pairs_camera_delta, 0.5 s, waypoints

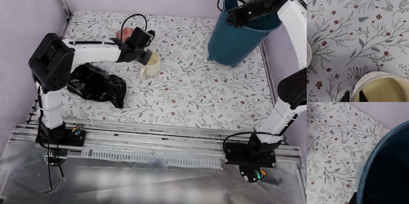R 300 -326 701, -29 -16 94, 84 -51 17, 10. L -41 -235 868, 26 -25 93, 84 53 -9, 13. Camera 768, 2 -42 -91

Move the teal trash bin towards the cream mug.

R: position x=-10 y=-10 z=-22 rotation rx=+3.1 ry=-2.7 rz=+0.0 grip=-10 | L: position x=+10 y=-27 z=-33 rotation rx=+4.5 ry=+3.9 rz=-2.4 grip=-13
